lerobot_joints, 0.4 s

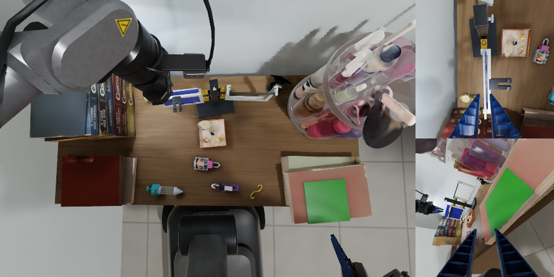R joints 30 -66 70 -74 -55 -89 -36, 53 -356 105, 92 31 -25, -9 -46 -88, 29. L joints -101 35 -96 -54 -62 -69 -39, 489 73 214, 2 -15 -99, -100 -5 -1, 15. Camera 319 -39 700, 7 4 -100, -5 -100 -5
{"right_j1.pos": 30.1, "right_j2.pos": -66.0, "right_j3.pos": 69.5, "right_j4.pos": -74.1, "right_j5.pos": -54.6, "right_j6.pos": -89.0, "right_j7.pos": -36.5, "right_grip.pos": 28, "left_j1.pos": -101.5, "left_j2.pos": 34.8, "left_j3.pos": -96.5, "left_j4.pos": -54.3, "left_j5.pos": -61.9, "left_j6.pos": -68.7, "left_j7.pos": -38.9, "left_grip.pos": 15}

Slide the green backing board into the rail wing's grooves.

{"right_j1.pos": 35.0, "right_j2.pos": -47.0, "right_j3.pos": 56.9, "right_j4.pos": -69.4, "right_j5.pos": -60.4, "right_j6.pos": -86.2, "right_j7.pos": -15.2, "right_grip.pos": 28, "left_j1.pos": -101.5, "left_j2.pos": 34.8, "left_j3.pos": -96.5, "left_j4.pos": -54.3, "left_j5.pos": -61.9, "left_j6.pos": -68.7, "left_j7.pos": -38.9, "left_grip.pos": 14}
